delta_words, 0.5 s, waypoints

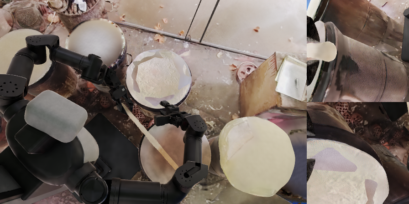R 47 1198 272, -41 80 44, -4 -50 87, 37. L -139 1167 237, 37 63 -68, 73 26 63, 27. Camera 1262, 0 97 25, 100 0 0

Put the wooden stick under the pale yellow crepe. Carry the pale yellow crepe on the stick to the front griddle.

R right 3 up 41 away 1 tipaway 0 close 1 L right 0 tipaway 0 close 27
